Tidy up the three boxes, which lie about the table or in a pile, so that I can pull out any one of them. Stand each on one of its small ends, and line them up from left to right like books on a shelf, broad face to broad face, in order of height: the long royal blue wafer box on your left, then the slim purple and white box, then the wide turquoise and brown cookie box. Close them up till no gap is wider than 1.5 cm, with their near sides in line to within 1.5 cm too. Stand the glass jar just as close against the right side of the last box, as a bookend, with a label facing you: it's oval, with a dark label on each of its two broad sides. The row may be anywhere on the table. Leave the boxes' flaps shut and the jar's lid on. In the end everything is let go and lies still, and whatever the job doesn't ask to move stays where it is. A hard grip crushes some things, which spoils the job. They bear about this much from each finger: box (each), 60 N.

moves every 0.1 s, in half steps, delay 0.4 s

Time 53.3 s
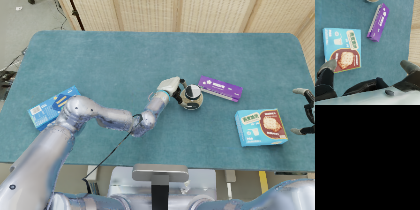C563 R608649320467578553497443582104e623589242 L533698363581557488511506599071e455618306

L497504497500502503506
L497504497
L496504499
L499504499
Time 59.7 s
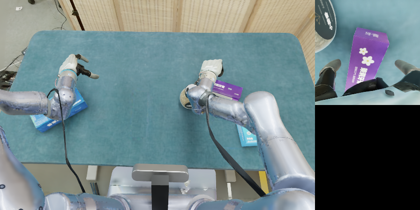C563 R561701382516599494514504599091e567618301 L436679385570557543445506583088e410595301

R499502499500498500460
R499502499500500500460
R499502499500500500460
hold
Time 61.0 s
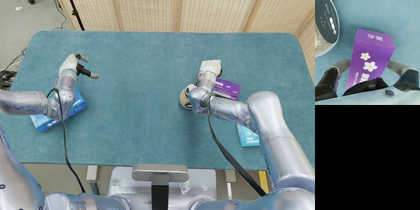C563 R559698383511599497512501599057e570617301 L436679385570557543445506583088e410595301

R487462513503486514490
R504486507
R504496501
R504494504
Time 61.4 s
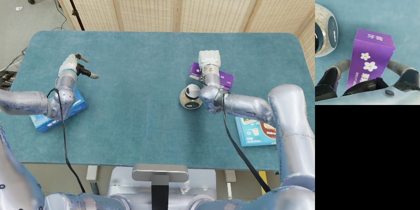C563 R551687387492599508498492600057e580611301 L436679385570557543445506583088e410595301

R506494506
R507494504
R504496504
hold
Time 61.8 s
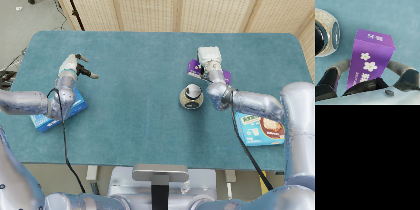C563 R549685388488599508494492599057e584608301 L436679385570557543445506583088e410595301

hold
hold
hold
R480480500504490513490
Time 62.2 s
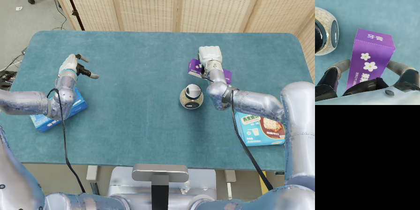C563 R550684389489599508495491599057e584608301 L436679385570557543445506583088e410595301

R459460501505480526490
R453454501508480531490
R452460499509484533490
R446468494509484533490
R442472492509486533490
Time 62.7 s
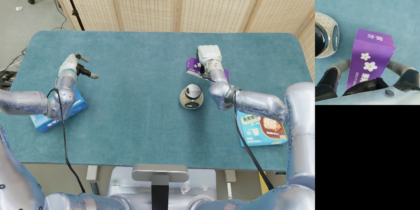C563 R548683389484598509492490599057e585608300 L436679385570557543445506583088e410595301

R441476488509486533490
R441476488511484534490
R442480484511486531490
R442484481509486530490
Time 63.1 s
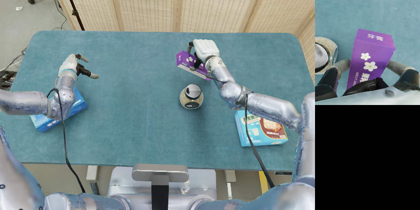C563 R536672389456589512483479596057e593612294 L436679385570557543445506583088e410595301

R438486479509486533490
R441488479511486528490
R443492467507488530490
R441492457501492533490
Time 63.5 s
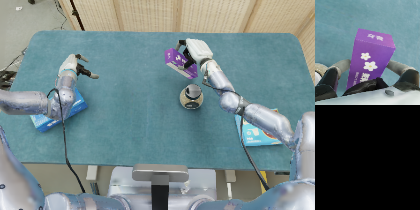C563 R523667386433573512481467592057e592622288 L436679385570557543445506583088e410595301

R451502447490498532490
R463506441483500531490
R484506466486502520490e506508489
R486508472488502517490e502504493
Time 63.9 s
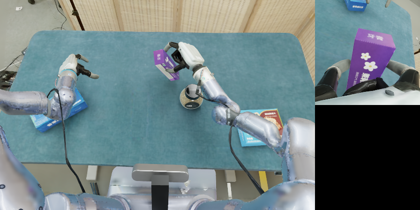C563 R511664381416553509483459589057e587628287 L436679385570557543445506583088e410595301

R482504464488502520490
R478508460486500520490
R488506479491500511490
R492506483493502510490
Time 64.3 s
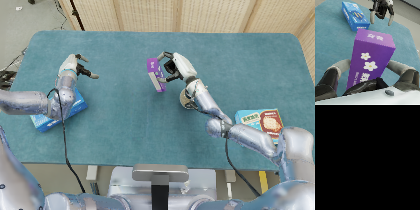C563 R505665372408540504489464593057e586632283 L436679385570557543445506583088e410595301

R489506480493502513490
R488506479494500511490e496496507
R490504484494500508490e498492513
R493502487496500507490
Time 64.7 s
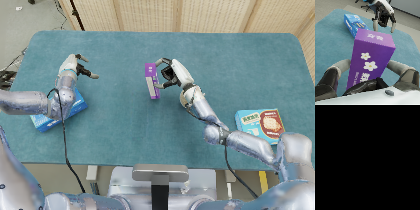C563 R502666366404529503494470595057e586634280 L436679385570557543445506583088e410595301

R493502487497500508490
R492504486496500507490
R492506486496500507490
R494502491497500506490e497496508
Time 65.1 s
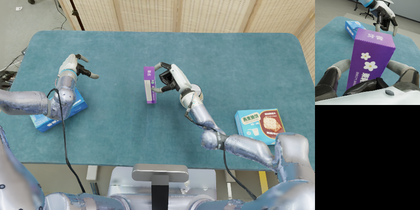C563 R500667363403523502496474596057e585634280 L436679386570557543445506583088e410595301

R496502496e500492511
hold
hold
hold
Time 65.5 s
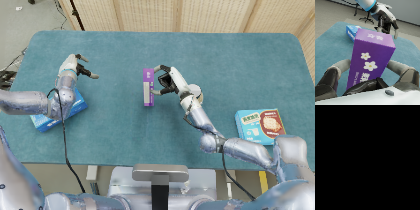C563 R499667360402518502497476597057e585635279 L436679386570557543445506583088e410595301

hold
R503514500
R504526499
R501530496500500497490
R497522494
R497512497e493494513
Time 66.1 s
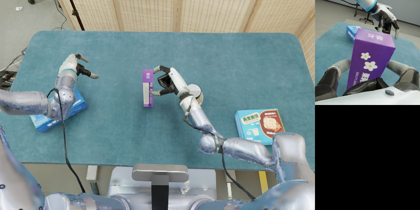C563 R498668360402518502498476597057e585635281 L436679386570557543445506583088e410595301

R497510497e491492514
R500512500
R503514500
R497514497
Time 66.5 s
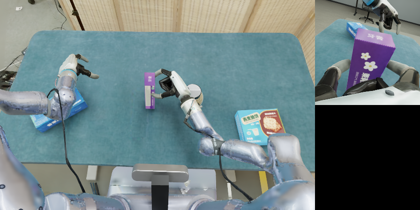C563 R500673360402518502498476597056e582636281 L436679386570557543445506583088e410595301

R496514496
R497508497499500499530
R497506497499500499530e497496508
R499506499497500500517e497496508
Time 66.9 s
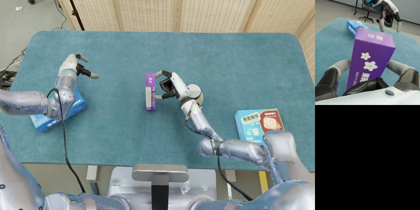C563 R500675360402518502498476597056e581635282 L436679386570557543445506583088e410595301

R500504500500500500507
R500504500500500500505
R499504499499498499505
R499502499499498499505
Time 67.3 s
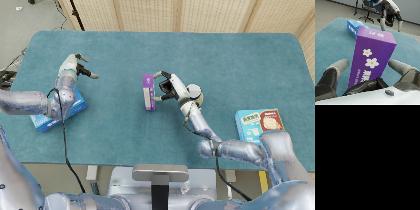C563 R500677360402518502498477597068e579635283 L436679386570557543445506583088e410595301

R500500500500500500505
hold
hold
hold
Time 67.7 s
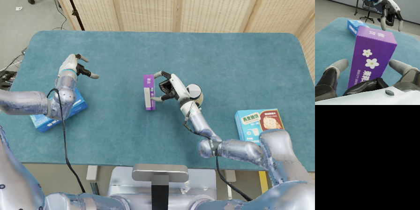C563 R500677360402518502497477597071e579635283 L436679386570557543445506583088e410595301

hold
R513498499
R524496499
R544494502
R557490501
R559482498496504490500
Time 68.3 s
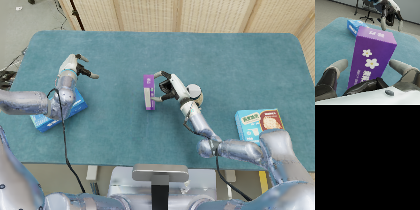C563 R500677359402518502497477597071e580635283 L436679386570557543445506583088e410595301

R557474498488506481500
R561474497479508484500e576434501
R569480497475510485500e566428502
R568490493475512485500
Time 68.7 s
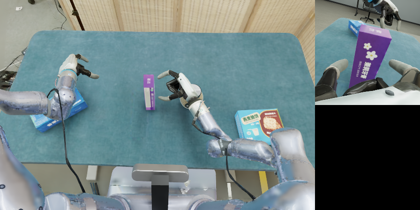C563 R507676359402518501497477597071e585633283 L436679386570557543445506583088e410595301

R568492493473512487500
R569496491473512487515
R569496491478512486515
R568500490478510486509
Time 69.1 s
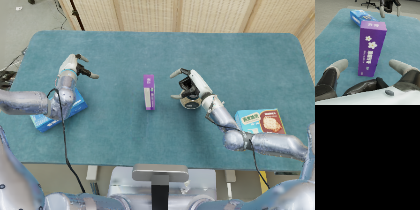C563 R520671357406534503500492600071e601618283 L436679386570557543445506583088e410595301

R568504490476510484500
R567504488478510486500
R564506488478508486500
R565508490479508484500
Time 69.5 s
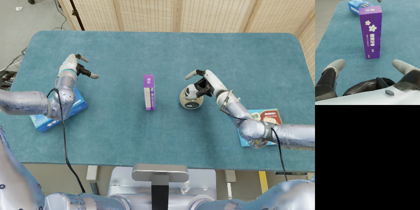C563 R534671355410544503508509599082e608603284 L436679386570557543445506583088e410595301

R564508488479508484500
R562510487478508486500
R564508488479508487500
R565510490480508486500
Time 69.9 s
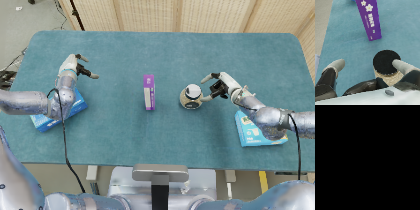C563 R546672353415553501515523596083e609589285 L436679386570557543445506583088e410595301

R565512490479508484500
R562510490479508484500
R562510492479510484500
R561512491478510486500
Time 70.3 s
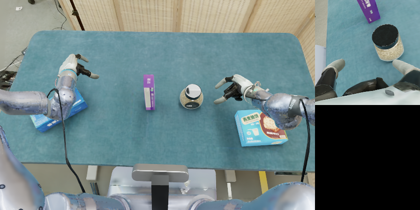C563 R559674350421561497524536590083e607576287 L436679386570557543445506583088e410595301

R561512491478508486500
R561512491478508483500
R555514491479510484500
R527510496486506491500
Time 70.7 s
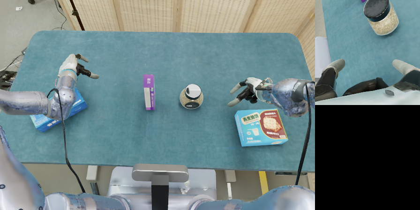C563 R573678348429570491534546582083e599566290 L436679386570557543445506583088e410595301

R523510495487504493500
R528512492485504490500
R531512495486504488500
R518510496489502491500
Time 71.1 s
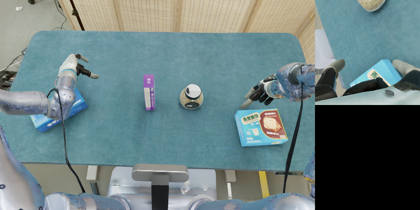C563 R587681346437576484545554571083e585561298 L436679386570557543445506583088e410595301

R516510493489502494500
R514510495490500496500
R511510495492500494500
R511508495492502494500
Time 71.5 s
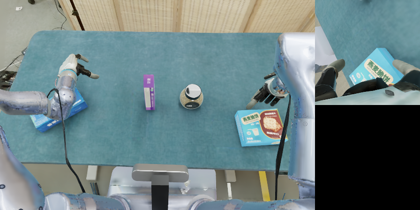C563 R593683345441578479552557563083e567566305 L436679386570557543445506583088e410595301

R511508495492500494500
R511508495492500494500
R509508494493500496500
R504504496
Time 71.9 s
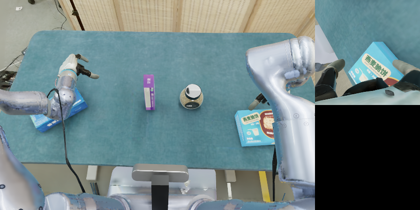C563 R596685344443579475556559559083e559572307 L436679386570557543445506583088e410595301

R501502496
hold
hold
R500526497
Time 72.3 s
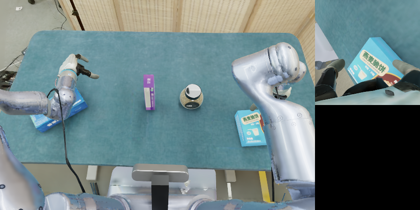C563 R598686344446579472558559556083e555577308 L436679386570557543445506583088e410595301

R501550496500498500500
R500554489
R502544487
R499524473500508503500
R498508458497516506500
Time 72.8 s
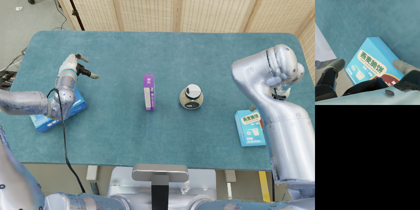C563 R598689344446580472558559556083e555579308 L436679386570557543445506583088e410595301

R499498448496524510500
R497496442493530513500
R497496442491532514500
R498496441491530514500
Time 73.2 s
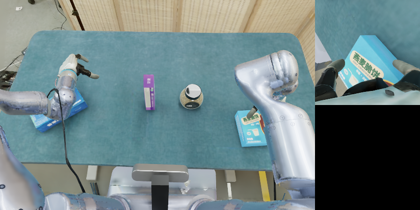C563 R598696340444579473559560554083e558582309 L436679386570557543445506583088e410595301

R501498463496518507500
R501498466496516507500
R498498466496520510500
R501498460494520508500
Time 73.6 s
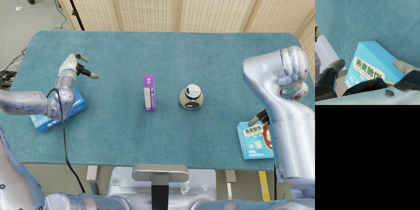C563 R597695330434573481563567540084e560579309 L436679386570557543445506583088e410595301

R500498477496510504500
R502500482497508503500
R502500479497510506500
R500500477497512506500
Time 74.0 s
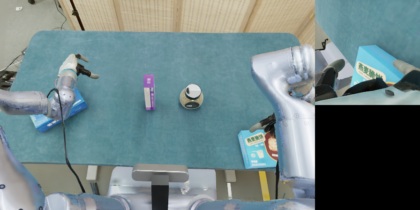C563 R597695323428568489564572529084e564577308 L436679386570557543445506583089e410595301

R499500479499510504500
R497500480497508503500
R500500483496508504500
R502498482496508504500
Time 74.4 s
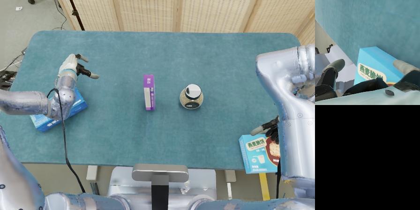C563 R597694319425566493563574523084e566577308 L436679386570557543445506583089e410595301

R502500484
R502500490
R501500496
R501500496
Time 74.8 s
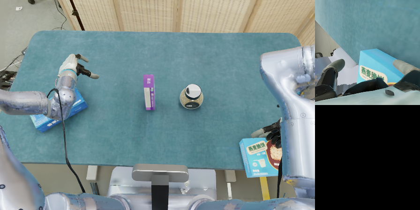C563 R597694316423564498562576517084e567576308 L436679386570557543445506583089e410595301

R501500496
hold
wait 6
R496488504
R493476510
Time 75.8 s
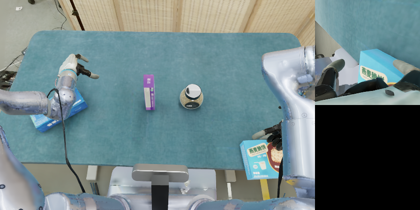C563 R597694314423563499562577515084e568576308 L436679386570557543445506583089e410595301

R496452515
R498434513
R501438499506510503500
R502450484510522507500
R503462469514530509500
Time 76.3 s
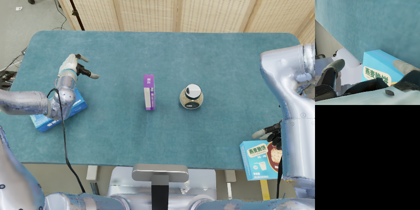C563 R596690314422563498562577514084e567574307 L436679386570557543445506583089e410595301

R505470465515532510500
R506480458515536513500
R508484453517538512500
R509490446515540510495
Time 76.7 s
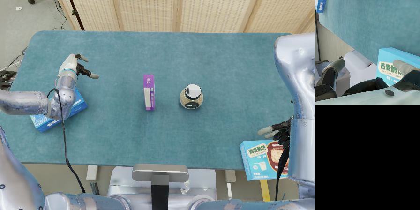C563 R596680312421561506561578512084e567564304 L436679386570557543445506583089e410595301

R512494444514540512495
R515500441513542510500
R518504438513542510500
R518508435513542510500e582532317
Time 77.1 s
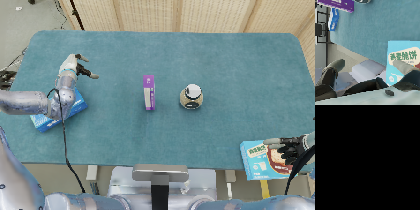C563 R596676302420552529556583507084e585553292 L436679386570557543445506583089e410595301

R519512425514544509500e556540320
R524518424515548507500e537548320
R522526423515546507500e517558325
R515536438515546507500e501570335
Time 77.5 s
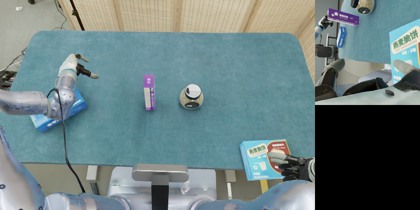C563 R596676290425540553548588501084e609552262 L436679386570557543445506583089e410595301

R509542449514542509500e485578358
R503548469514538509500
R502554482515538510500
R497558491517536509500
